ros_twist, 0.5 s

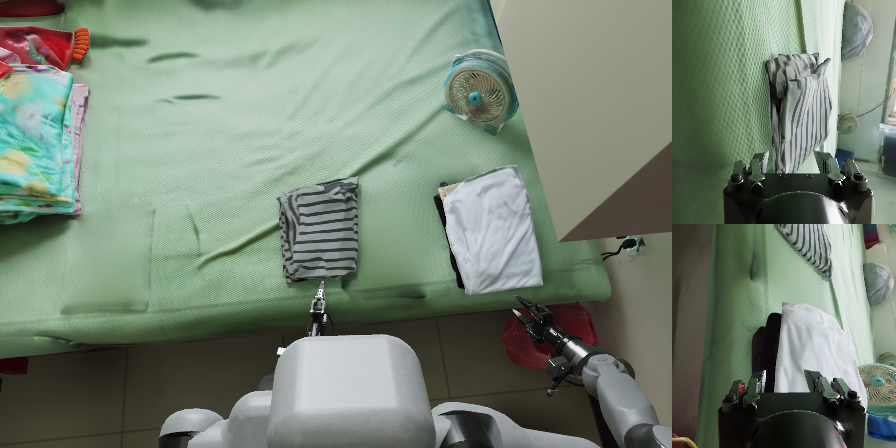R 338 -516 139, 73 37 -58, 61 4 79, 48. L 419 17 48, 93 -14 -34, 35 2 94, 56. Camera 24 -25 1504, 38 0 -92, -3 -100 -1

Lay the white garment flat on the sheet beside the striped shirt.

right_twist: {linear: {x: 0.030, y: 0.002, z: -0.042}, angular: {x: 0.02, y: -0.22, z: 0.00}}
right_gripper: {position: 0.048}
left_twist: {linear: {x: 0.082, y: -0.002, z: -0.036}, angular: {x: 0.00, y: 0.00, z: 0.00}}
left_gripper: {position: 0.056}
